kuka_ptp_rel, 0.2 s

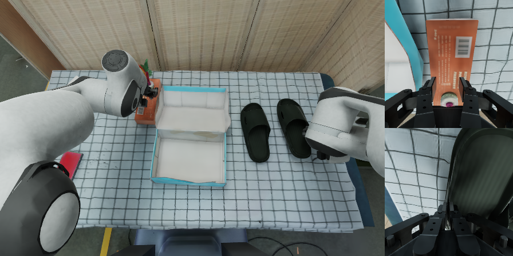R joints -46 26 26 -128 84 182 21, 529 -508 82, 50 -5 -86, -5 99 -9, 2. L joints -3 32 -5 -109 7 155 128, 686 155 108, 25 -2 -97, 10 100 1, 36. Camera 230 -35 861, 38 0 -93, -2 -100 -1

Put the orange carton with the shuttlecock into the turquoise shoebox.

R: PTP_REL {A1 -0.46, A2 0.93, A3 0.23, A4 0.74, A5 1.20, A6 0.22, A7 -1.78}
R: GRIP(0.2)
L: GRIP(35.8)
